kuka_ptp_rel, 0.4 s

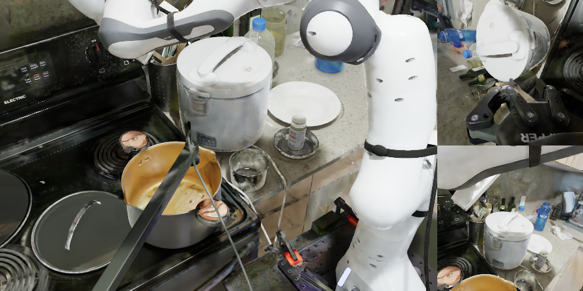R joints 10 20 26 -89 -47 92 29, 614 183 295, 22 -60 -77, -15 76 -63, 50. Camera -339 619 928, 62 -39 -68, -53 -84 -1

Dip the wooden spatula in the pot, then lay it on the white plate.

PTP_REL {A1 3.08, A2 5.52, A3 -0.39, A4 7.81, A5 -3.66, A6 -3.32, A7 -1.46}
GRIP(49.5)
